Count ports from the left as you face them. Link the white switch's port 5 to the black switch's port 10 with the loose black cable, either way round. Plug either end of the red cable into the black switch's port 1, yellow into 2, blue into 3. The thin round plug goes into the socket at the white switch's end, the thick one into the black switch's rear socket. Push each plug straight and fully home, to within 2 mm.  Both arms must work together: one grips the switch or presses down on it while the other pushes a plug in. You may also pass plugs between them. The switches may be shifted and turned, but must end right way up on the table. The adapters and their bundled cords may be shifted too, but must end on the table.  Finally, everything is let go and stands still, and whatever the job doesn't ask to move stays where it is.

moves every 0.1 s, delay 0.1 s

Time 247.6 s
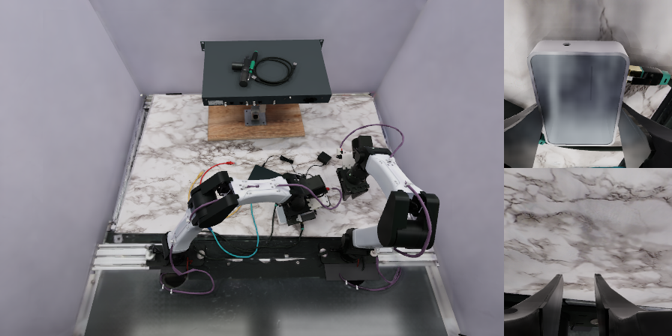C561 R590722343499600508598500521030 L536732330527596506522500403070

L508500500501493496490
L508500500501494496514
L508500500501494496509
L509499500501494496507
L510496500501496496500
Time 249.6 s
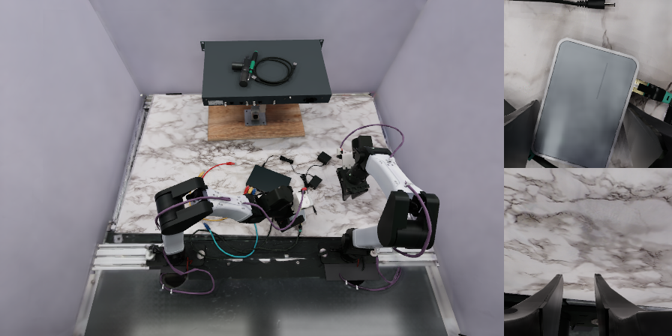C561 R589722343499600508598500520030 L538731330574563524529503404081

R466489488 L500499496500505489500
R468490487501503500494 L500501495499505494500
R467492486501504500494 L499502495498505498500
R464494485501504499495 L499503495498504499500
R471495487 L499503496497504500500
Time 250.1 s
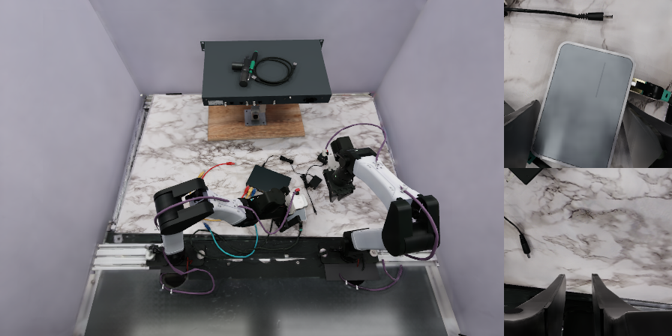C561 R575720340497600508597501523025 L538730330581553526529502404081

R479500489500505499500 L499503495498504500478
R485505491500505499500 L499503496498504500478
R486507492501503498500 L499504496498503501478
R486510492 L498504497498502501490
R489511492 L498504497
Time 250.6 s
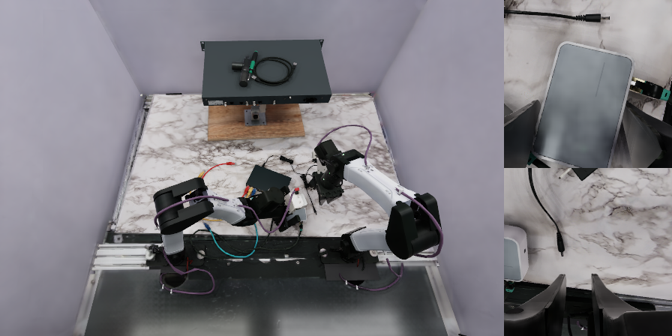C561 R566720338497600509598501522024 L538730330582552523527500404080

R493513491 L497504498
R495513491498502498500 L498504498
R496514490498501498500 L498504498
R496514491498501498500 L498504498
R496513490498500497500 L497504498
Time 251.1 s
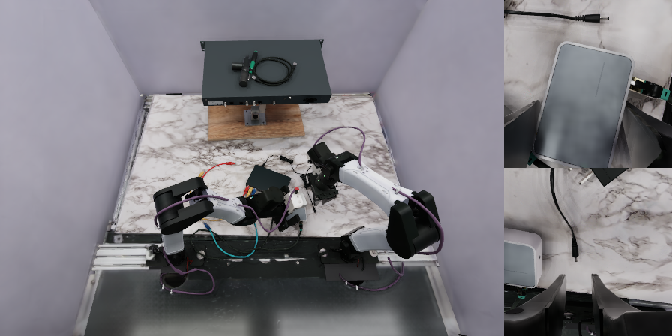C561 R562721337497599510598501520024 L538730330582552523527500404080

R498511491498500497500 L498504498
R500510492498500497500 L498504498
R503508492499500497500 L498504499
R504508492499500497500 L498504499
R504508492498499497500 L498504498
